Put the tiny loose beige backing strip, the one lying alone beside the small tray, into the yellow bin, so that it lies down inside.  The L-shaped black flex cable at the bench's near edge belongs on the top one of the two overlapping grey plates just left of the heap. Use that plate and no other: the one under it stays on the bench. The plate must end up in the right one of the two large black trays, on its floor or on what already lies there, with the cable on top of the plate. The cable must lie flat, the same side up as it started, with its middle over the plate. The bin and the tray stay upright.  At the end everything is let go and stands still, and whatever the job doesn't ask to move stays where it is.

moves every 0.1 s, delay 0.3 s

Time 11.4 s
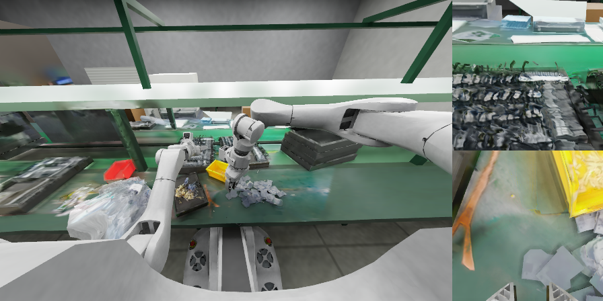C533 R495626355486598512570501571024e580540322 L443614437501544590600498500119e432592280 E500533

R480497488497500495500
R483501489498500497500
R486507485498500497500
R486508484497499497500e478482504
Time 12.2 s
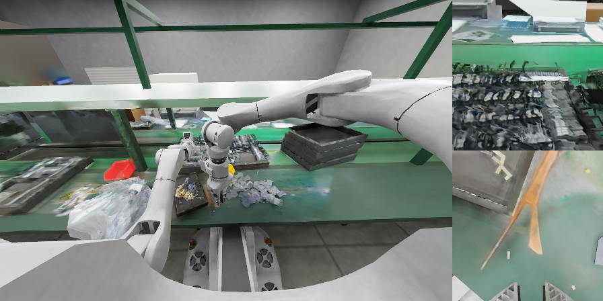C533 R483631339499600500569501572018e560528328 L443614437501544590600498500119e432592280 E500533

R497505496e490480501
R494501499
R495501498
R497503496e491486500
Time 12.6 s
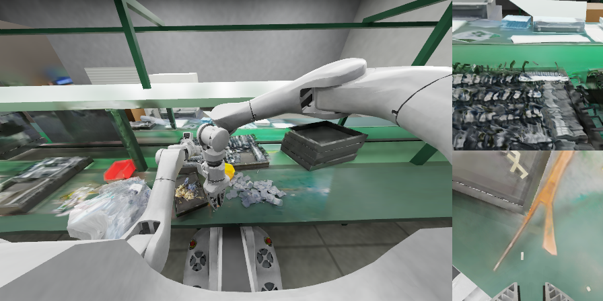C533 R481632337500600499569501572018e557523328 L443614437501544590600498500119e432592280 E500533

R497505495e489483499
R495501499
R497500500
hold
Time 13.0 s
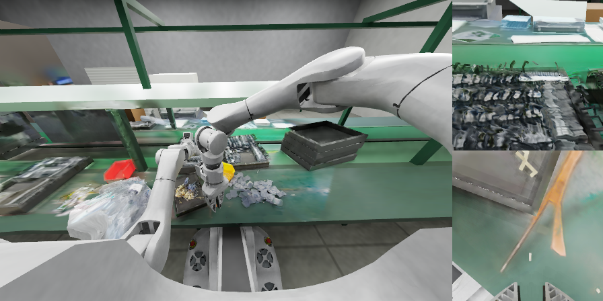C533 R480634335500600499569501572018e554519328 L443614437501544590600498500119e432592280 E500533

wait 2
R498505503
R496509507
R496513508500500499500
R497514507e487506499
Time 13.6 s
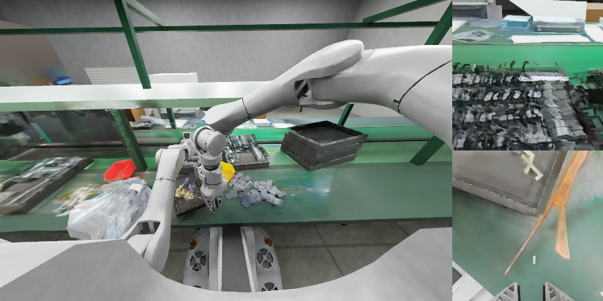C533 R478634335500600500569501572018e552517328 L443614437501544590600498500119e432592280 E500533

R497512505e489504499
R497508505
R499506503
R501507501
